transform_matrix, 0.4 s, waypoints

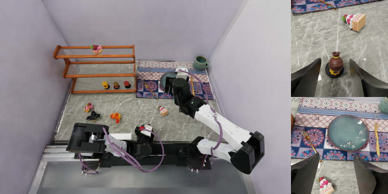R 333 -176 250, 95 -4 -31, -2 -100 5, 68. L 131 -25 75, 92 -36 -15, -36 -93 1, 57. Camera -122 8 859, 52 -2 -86, -2 -100 2
right matrix: 0.316 -0.021 0.948 0.333 0.043 -0.998 -0.037 -0.176 0.948 0.052 -0.315 0.250; gripper: 0.068
left matrix: 0.148 -0.359 0.922 0.131 -0.046 -0.933 -0.356 -0.025 0.988 0.011 -0.154 0.075; gripper: 0.057

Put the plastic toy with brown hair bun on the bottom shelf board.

right matrix: 0.317 -0.019 0.948 0.333 0.043 -0.998 -0.035 -0.176 0.948 0.052 -0.315 0.250
left matrix: 0.151 -0.401 0.904 0.138 -0.065 -0.916 -0.396 -0.031 0.986 0.001 -0.164 0.053; gripper: 0.056
